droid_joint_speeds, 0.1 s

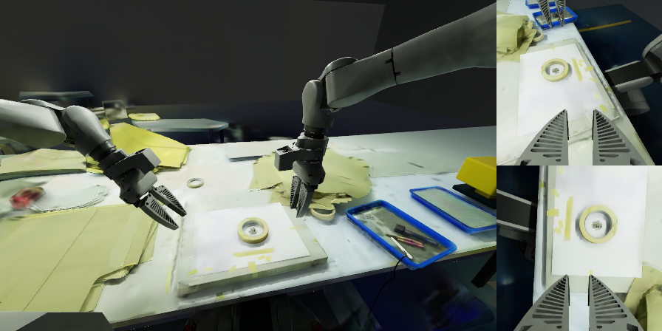R joints 39 -35 -130 -101 45 -32 60, 249 -131 149, -1 7 -100, 97 24 1, 34. L joints -47 63 157 -90 -56 -13 -65, 201 224 156, -7 -61 -79, -99 12 0, 45. Base. Camera -243 23 553, 89 -1 -45, -1 -100 0

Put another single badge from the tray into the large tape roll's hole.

[0.00, 0.00, 0.00, -0.02, 0.00, 0.00, 0.00, 0.71, 0.00, 0.00, 0.00, 0.00, 0.00, 0.00, 0.00, 0.62, 0.000, 0.000, 0.00]
